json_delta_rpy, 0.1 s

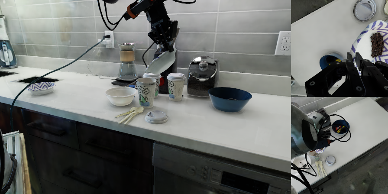R 603 -21 260, 24 -29 -93, -13 94 -33, 10. Camera 131 -566 338, 52 78 -35, 83 -56 -1

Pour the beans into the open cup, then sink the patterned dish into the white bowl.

{"arm": {"position": {"x": 1.9, "y": -0.8, "z": -0.1}, "grip": 0.00}}
